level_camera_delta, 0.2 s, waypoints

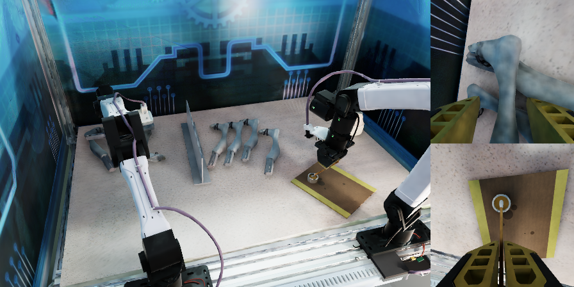R 342 655 765, -5 100 7, 80 0 60, 3. L -294 708 1020, 24 76 60, 38 50 -78, 52. Camera 751, 0 60 80, 100 -1 0

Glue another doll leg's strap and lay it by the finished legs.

R501502499499500499497 L499502500500500500501
